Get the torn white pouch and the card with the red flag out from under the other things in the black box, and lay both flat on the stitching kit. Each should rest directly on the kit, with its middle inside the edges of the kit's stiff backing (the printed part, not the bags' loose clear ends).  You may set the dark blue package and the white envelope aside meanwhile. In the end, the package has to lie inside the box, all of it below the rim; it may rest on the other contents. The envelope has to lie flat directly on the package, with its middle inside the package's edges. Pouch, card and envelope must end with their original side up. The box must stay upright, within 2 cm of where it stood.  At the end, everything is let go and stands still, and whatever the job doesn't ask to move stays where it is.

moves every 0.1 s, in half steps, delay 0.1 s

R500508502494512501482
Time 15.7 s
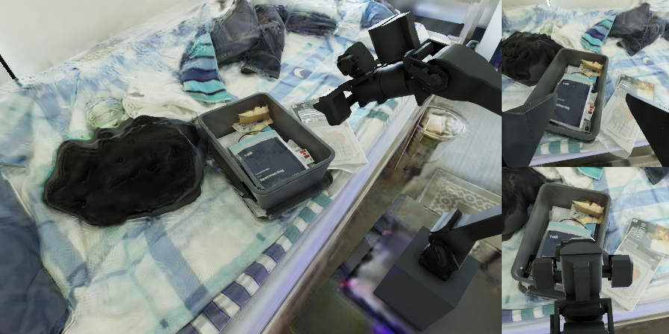C549 R537610393445561557572499569085

R497518504489524504482
R496536509478550506493
R494550511470568508507
R494558511465578511500
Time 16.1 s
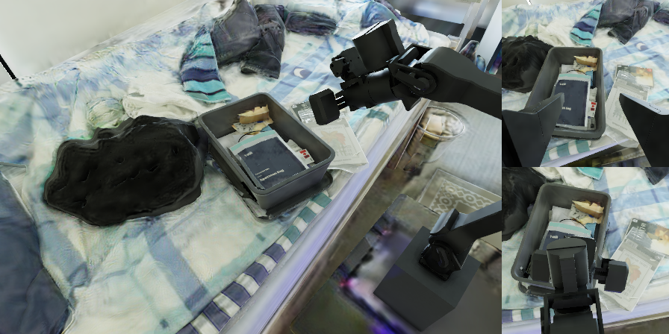C549 R536615394458566562586508550069

R494558511465578511500
R491558512465578509500
R493558513465580511500
R494558511465580511500
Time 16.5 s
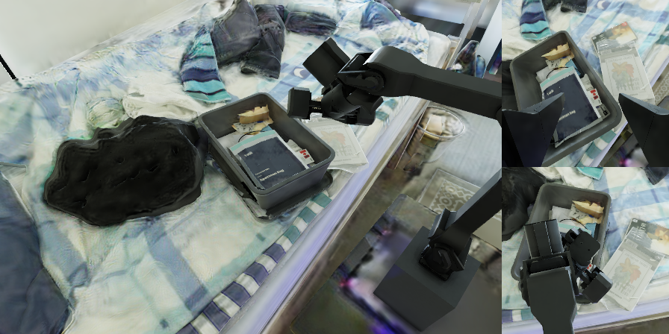C549 R535627396487580559598520494067

R492560511463578511500
R491566512463578511500
R493572513465578509500
R493586515466580505500
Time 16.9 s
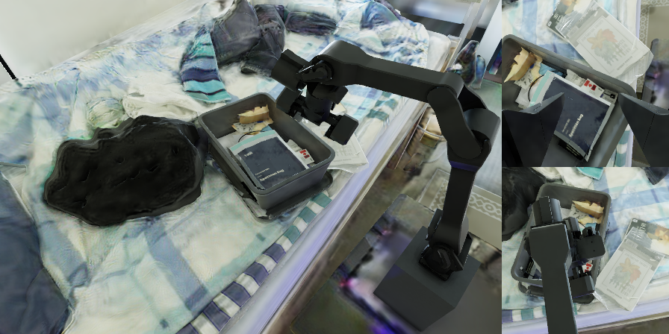C549 R533640399509592538577518439067

R493598515466580505500
R497598516473564501500
R497592514480546496500
R498564510489526496500
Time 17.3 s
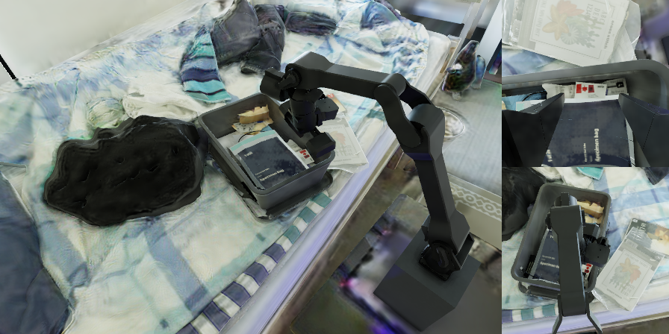C549 R532659403520597511538503408067

R499542506493516496500
R499516504498506500500
R500506500
hold
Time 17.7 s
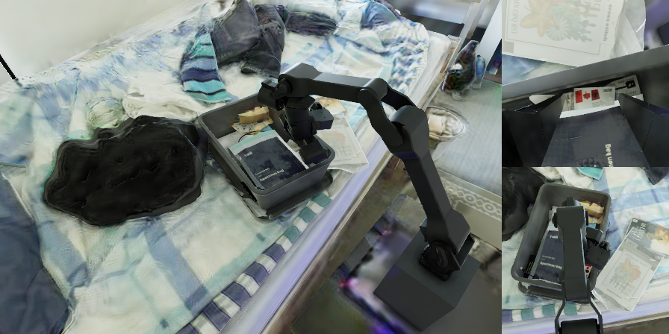C549 R532666404523597505529498404067

hold
hold
R505506497498498500500
R508510493
R506516493
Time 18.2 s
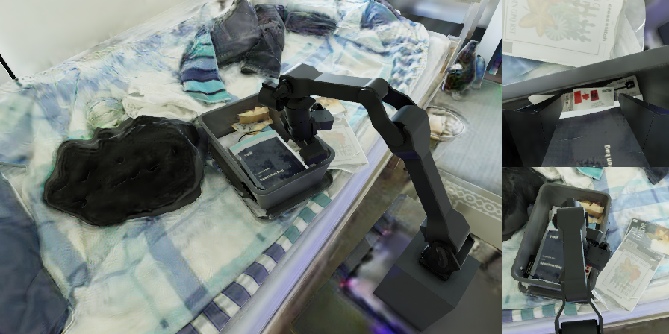C549 R533667403523597505530498405067

R502518498
R500510500500500500476
R500502500500500500476
R500502500500500500489
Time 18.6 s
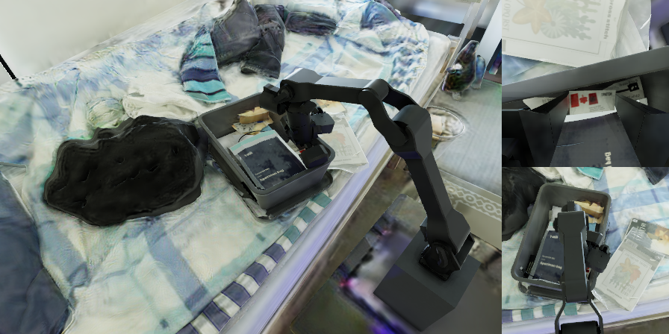C549 R533669403522597505530498405052

R500502500500500498495
R500500500500500498495
R500500500500500500495
R500500500500500500505
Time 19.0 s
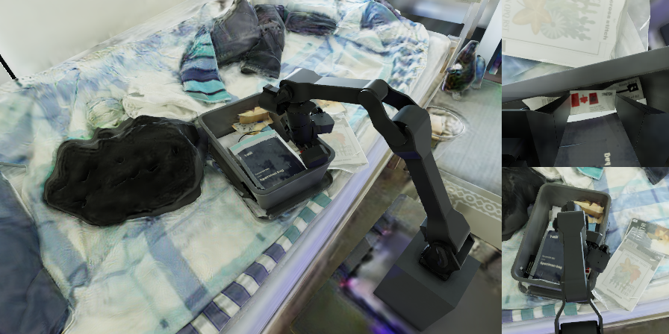C549 R533669403523597505530498405049

hold
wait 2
R500480500502500502500
R500462500505500505500
R496422497512500511500
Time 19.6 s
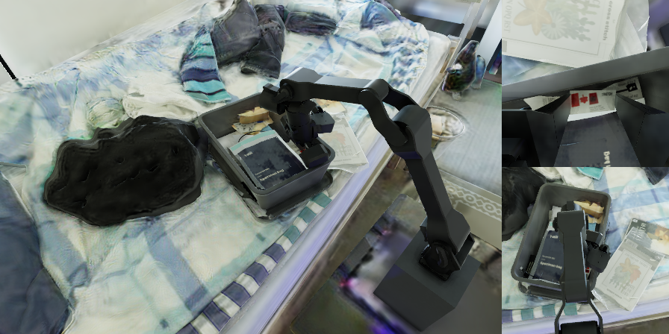C549 R533668403522597506530499405049

R496392499517500516500
R521398508514500513500
R548420514507500506500
R586460528498500498500
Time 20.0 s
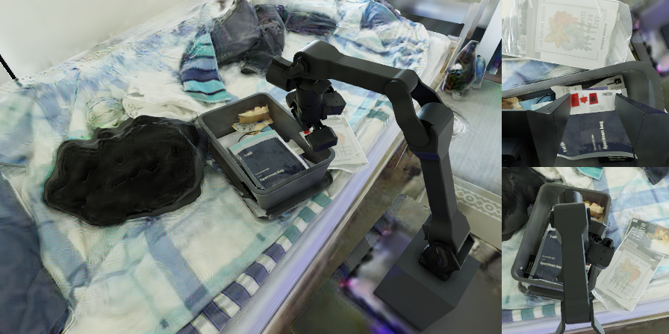C549 R535649403515598514529509405049

R611486537495498493500
R620512541492500490500
R613524538492500490500
R576564526491500492500
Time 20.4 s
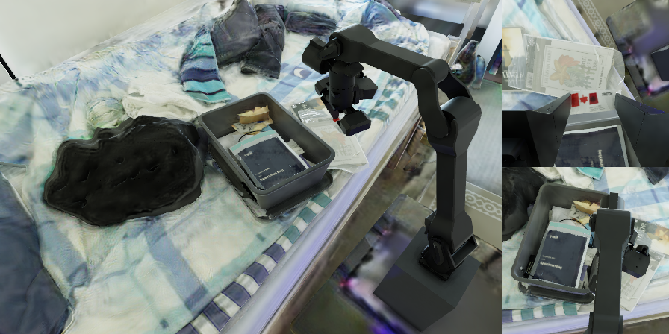C549 R557647411519598510530504405049

R544598513493498494500
R516604503495498497500
R506590501495500497500
R500560500
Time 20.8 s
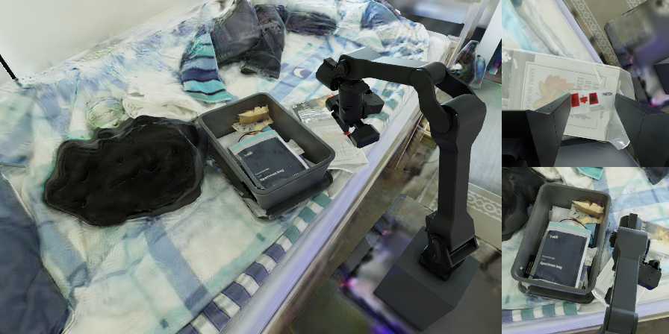C549 R565665414522597506530499405049

R500538500
R500514500
hold
hold
